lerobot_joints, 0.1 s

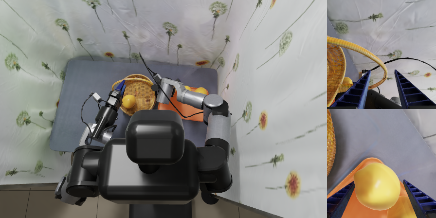R joints -70 -26 77 -72 -41 66 -57, 490 -77 35, 45 -2 -89, 59 -74 32, 98. L joints 16 29 -12 -135 9 18 -9, 416 156 275, 95 -30 -10, 7 -9 99, 50. Camera -37 -48 1289, 30 0 -95, 0 -100 0
{"right_j1.pos": -69.8, "right_j2.pos": -26.4, "right_j3.pos": 77.0, "right_j4.pos": -72.2, "right_j5.pos": -41.0, "right_j6.pos": 65.6, "right_j7.pos": -57.1, "right_grip.pos": 95, "left_j1.pos": 15.5, "left_j2.pos": 28.6, "left_j3.pos": -12.0, "left_j4.pos": -134.6, "left_j5.pos": 8.9, "left_j6.pos": 18.1, "left_j7.pos": -9.1, "left_grip.pos": 48}

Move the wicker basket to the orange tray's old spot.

{"right_j1.pos": -71.0, "right_j2.pos": -29.6, "right_j3.pos": 75.1, "right_j4.pos": -79.4, "right_j5.pos": -42.7, "right_j6.pos": 70.8, "right_j7.pos": -53.9, "right_grip.pos": 95, "left_j1.pos": 15.5, "left_j2.pos": 28.6, "left_j3.pos": -12.0, "left_j4.pos": -134.6, "left_j5.pos": 8.9, "left_j6.pos": 18.1, "left_j7.pos": -9.1, "left_grip.pos": 48}
